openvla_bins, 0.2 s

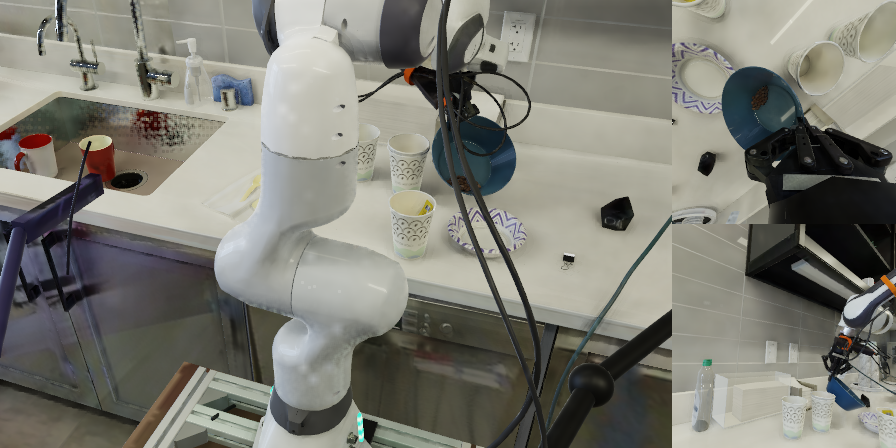R 240 -206 1341, 8 60 80, -47 -68 56, 4. Camera 790, -1 -81 -58

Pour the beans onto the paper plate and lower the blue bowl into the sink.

131 132 114 157 124 131 0
